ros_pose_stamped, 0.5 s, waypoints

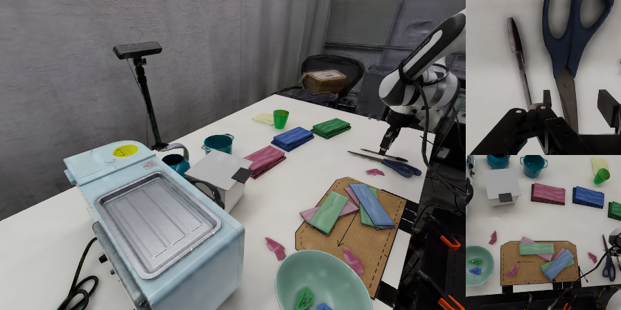R 394 -356 58, 2 -4 -100, 7 100 -4, 53. Camera 347 580 523, 55 -63 -55, -76 -65 0
pose: {position: {x: 0.3943, y: -0.3555, z: 0.0582}, orientation: {x: 0.033, y: 0.999, z: -0.021, w: 0.013}}
gripper: {position: 0.0533}

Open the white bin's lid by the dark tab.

pose: {position: {x: 0.4331, y: -0.1789, z: 0.1169}, orientation: {x: 0.001, y: 0.998, z: -0.024, w: 0.063}}
gripper: {position: 0.0178}
